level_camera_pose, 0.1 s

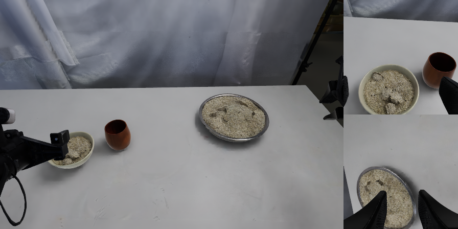R 338 285 327, 7 87 49, -4 50 -87, 31. L -280 310 281, -3 45 89, 100 0 3, 89. Camera 495, -1 67 74, 100 2 0
R585571332507587549496550413031 L430577320497545589600500503089

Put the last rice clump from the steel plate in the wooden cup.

R584571332507587549496550413031 L430578320498545589600500503090
